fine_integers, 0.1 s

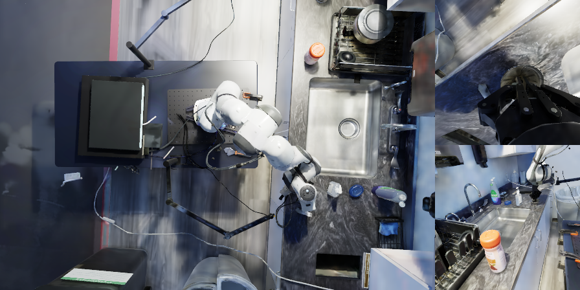R 422 -434 172, 14 -10 -98, 61 80 0, 9. Camera 47 -187 2157, -4 1 -100, 100 -3 -4
42159,-43353,17219,9499,28193,-825,895

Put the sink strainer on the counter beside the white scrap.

42235,-43447,17025,9464,28174,-869,15
